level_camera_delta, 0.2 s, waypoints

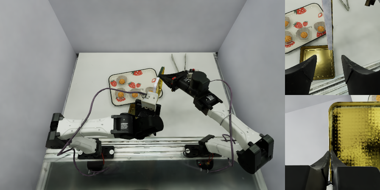R 98 621 469, -65 19 74, -1 97 -26, 2. L 38 681 320, 30 38 87, 95 -7 -29, 49. Camera 952, 0 86 50, 100 0 0

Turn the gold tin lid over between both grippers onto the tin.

R500501500500500500498 L501500502500500500501
